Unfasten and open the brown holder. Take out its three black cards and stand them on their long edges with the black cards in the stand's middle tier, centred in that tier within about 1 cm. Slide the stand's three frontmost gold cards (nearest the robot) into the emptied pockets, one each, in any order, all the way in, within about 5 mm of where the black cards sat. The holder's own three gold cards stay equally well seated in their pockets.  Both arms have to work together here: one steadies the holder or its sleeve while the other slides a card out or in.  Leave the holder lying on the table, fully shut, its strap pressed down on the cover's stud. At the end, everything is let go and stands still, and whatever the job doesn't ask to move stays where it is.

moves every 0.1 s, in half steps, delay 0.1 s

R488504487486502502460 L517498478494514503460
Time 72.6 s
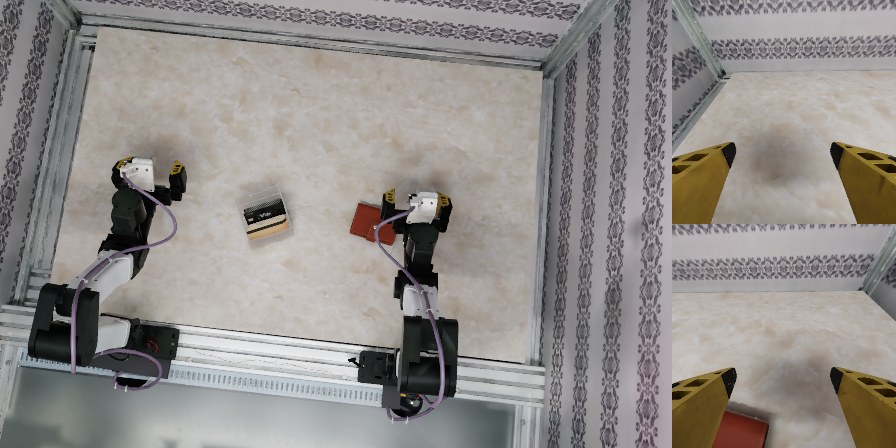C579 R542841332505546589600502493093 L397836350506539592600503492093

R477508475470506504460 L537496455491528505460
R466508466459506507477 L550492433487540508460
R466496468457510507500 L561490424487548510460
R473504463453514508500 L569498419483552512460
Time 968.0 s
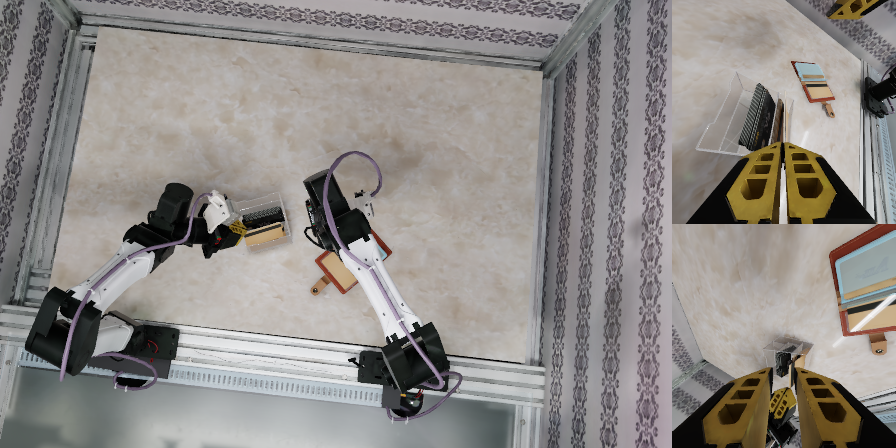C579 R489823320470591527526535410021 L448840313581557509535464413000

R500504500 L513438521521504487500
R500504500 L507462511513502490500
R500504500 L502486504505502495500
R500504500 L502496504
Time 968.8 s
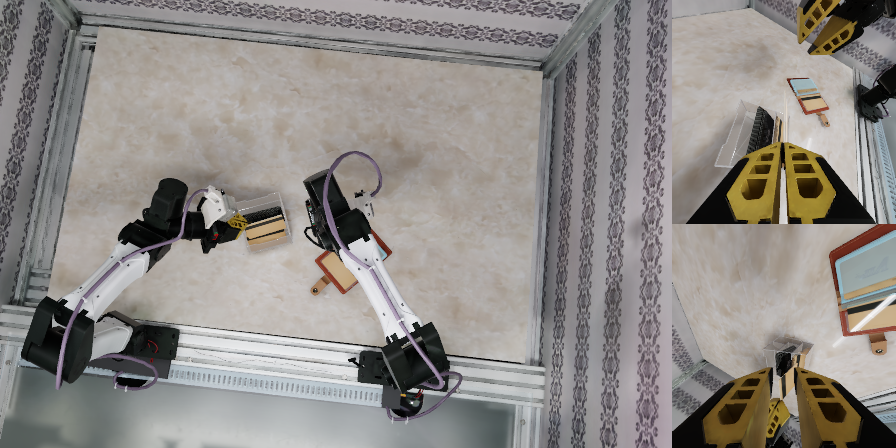C579 R489823320470591527526535410021 L450831315585551511530469410000

R500504498 L500500504
R500504498
R502504500
R502504500
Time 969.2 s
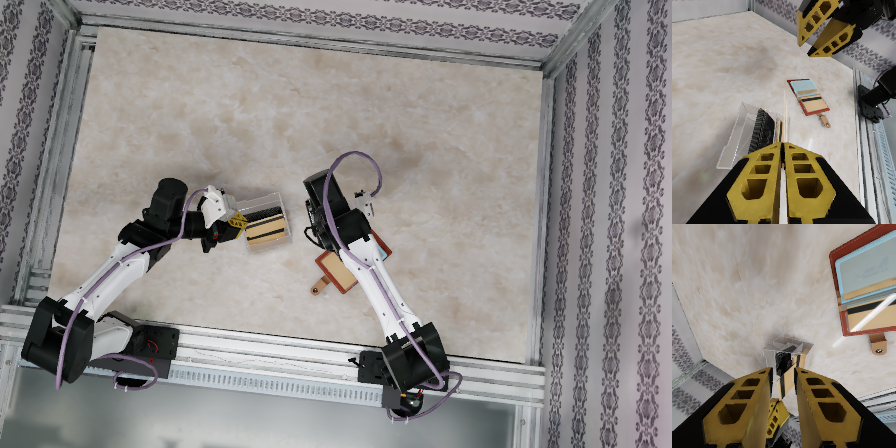C579 R489823320470591527526535410021 L450831316585551512530470409000

R502504500
R500504498
R500504498
R500504498
R502504500
R502504500
R502504498
hold
R499500494500484496540
R499496490501468494540
R496492486503454492540 L506500497486494498500
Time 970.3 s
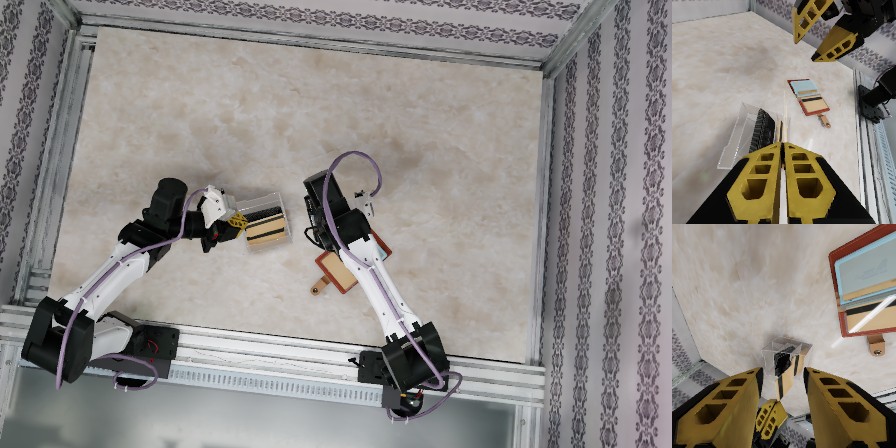C579 R489824319470592525529534411050 L450831316585551512530470409000

R496486484505448491533 L509496495471490491500
R495480489507446493523 L515494492456486487500
R495474491509444493507 L519490490450484484500
R493472493509444495500 L521486489447484482500
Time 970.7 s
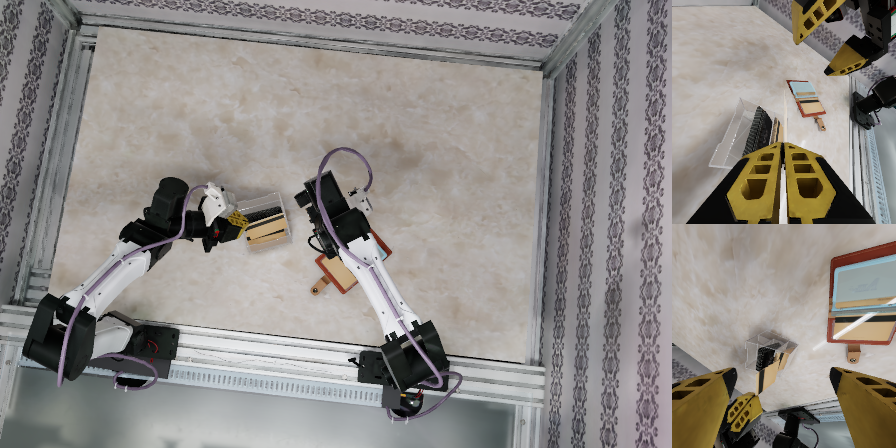C579 R489825315470594518551532420092 L451832316586550510534459415000

R493472491509442493500 L523482487447484482500
R493472491509442493500 L524484485446484482500
R495474491509442493500 L524486485444484483500
R495474489509442493500 L522488485444484483500
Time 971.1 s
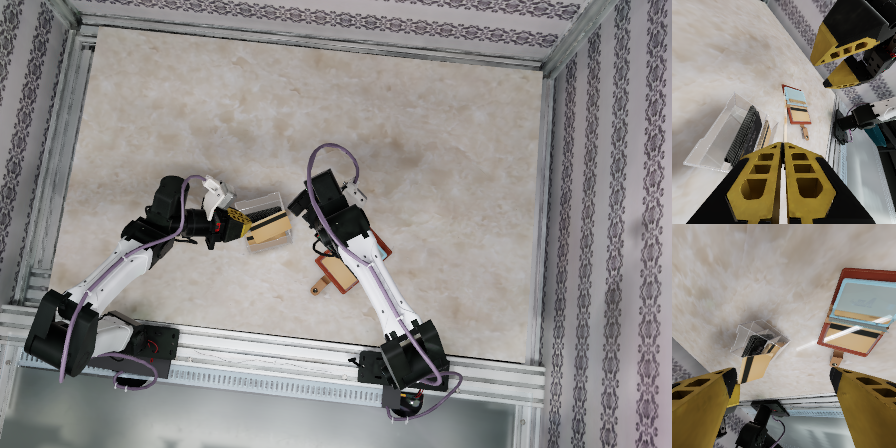C579 R488823313470595512572531438092 L452831315589545507537438431000

R494474487507442493500 L524490481444486483500
R492474487507442493500 L523492477441486481500
R492474485507440493500 L525496473442488483500
R492476485507440493500 L522502469440488483500
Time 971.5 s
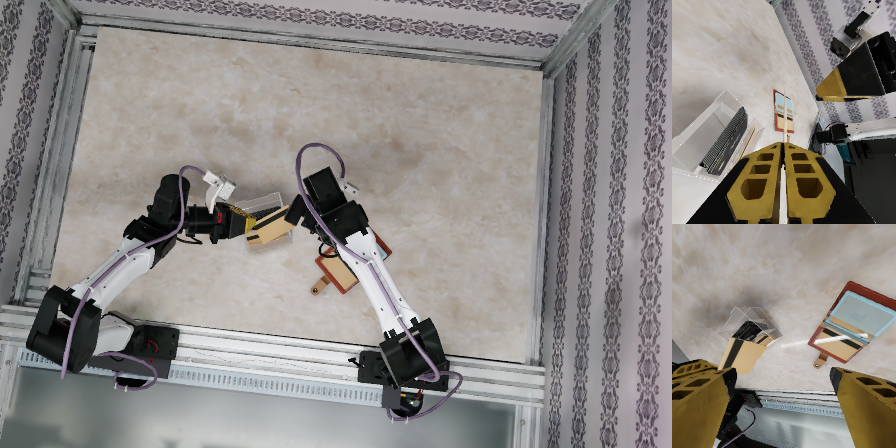C579 R489822311472596506587528460092 L455828315592538506536420452000

R494476485507440493500 L522502469440488483500
R492476483507440493500 L515504474454492487500
R490476481507440493500 L510506479469496494500
R487476479507440493500 L506506481481500496500
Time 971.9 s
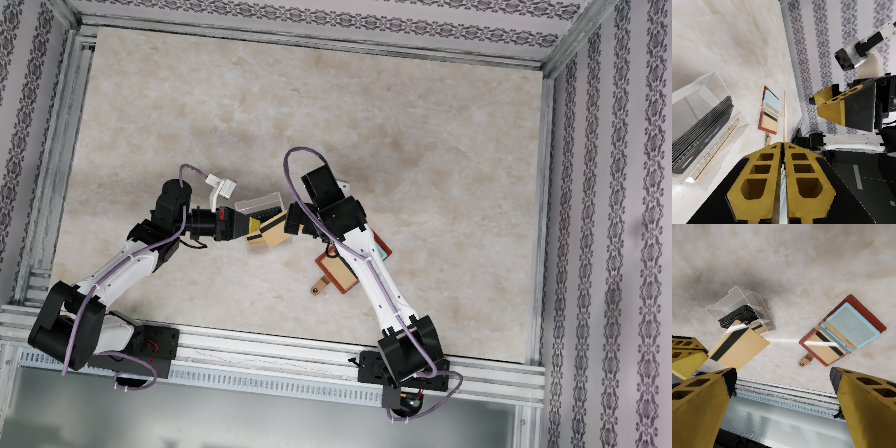C579 R489820309476597501596524486092 L458828313595532504532409474000

R490476481507440493500 L506510479488500499500
R492478481507440493500 L504512479490502501500
R494478483507440491500 L504514479492502501500
R496478482507440491500 L502512482494502501500
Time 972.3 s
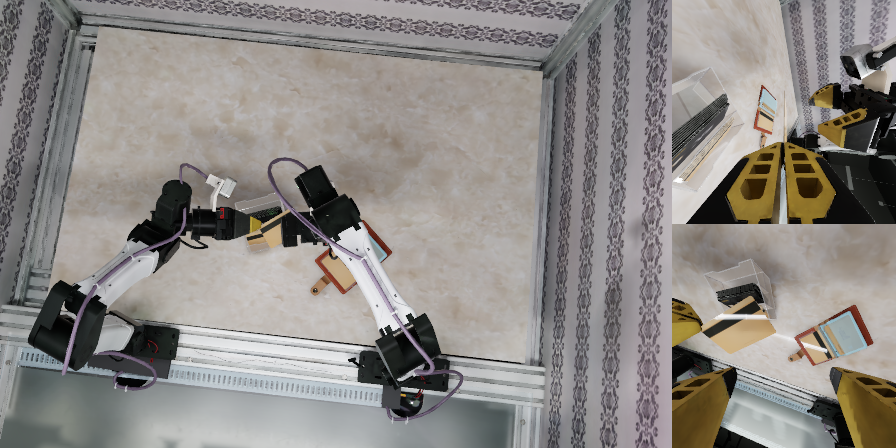C579 R488819306479598496597521513092 L458828312595531503531408478000

R496478482509442489500 L501508488
R500478482509442489500 L502502496
R500478484508442487500
R491492493507456489500
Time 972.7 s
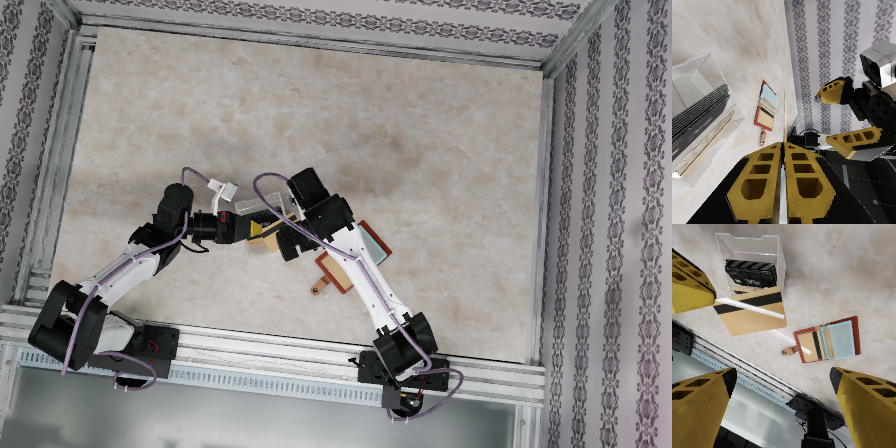C579 R486817302484598492590518540092 L458829311595532502531407480000

R482504498507472491500
R476512503505484495500
R477510507506490497500
R479508511506494499500
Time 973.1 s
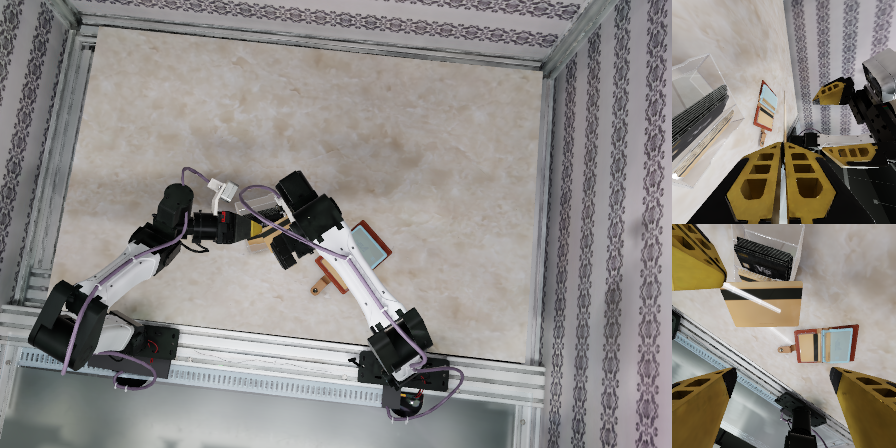C579 R484819300488599490584515553092 L458829311595532502531407480000

R478508515508496499500
R478506517510498499500
R476506517510498501500
R476506519510500501500
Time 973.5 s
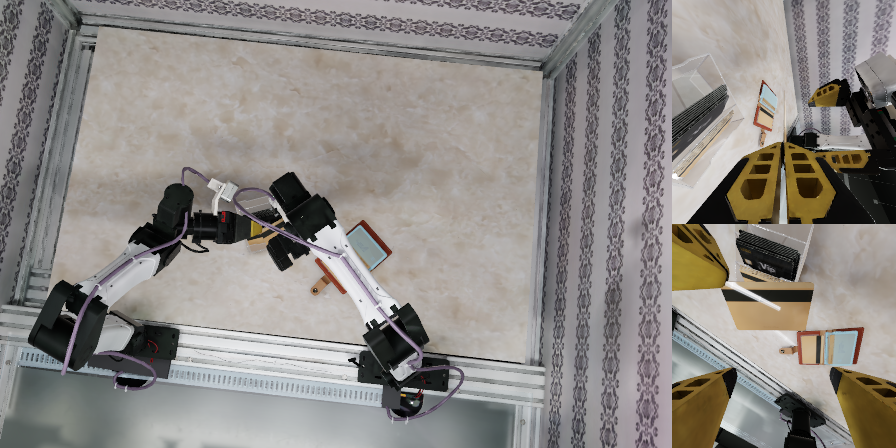C579 R482821300490599489582515555092 L458829311595532502531407480000

R480504519508500501500
R484502516508502501500
R488498516508502501500
R488494516508502501500
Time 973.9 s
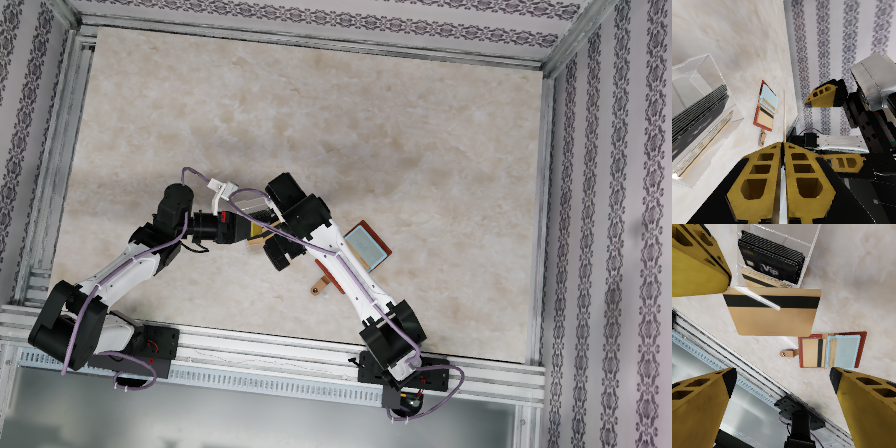C579 R480822300490599489582514556092 L458829311595532502531407480000

R490494515508502501500
R490494513508502501500
R490492513508502501500
R493492513508502501500
R495492511506502501500
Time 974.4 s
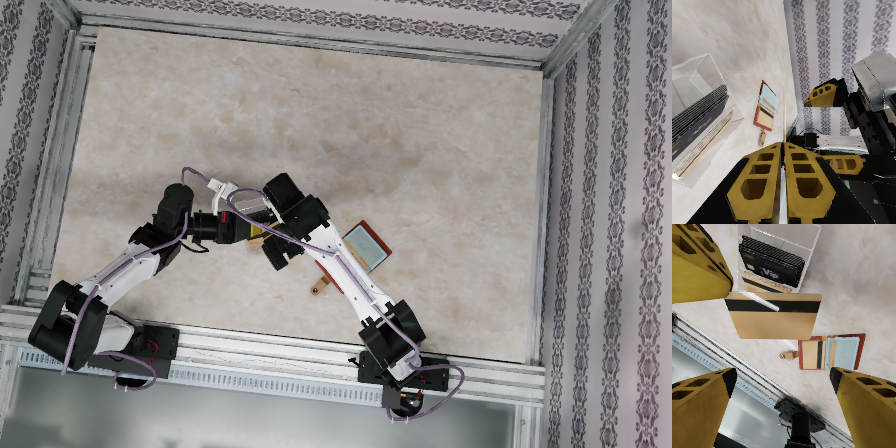C579 R480823301490599491582513556092 L458829311595532502531407480000

R499496506
R498496502
hold
hold
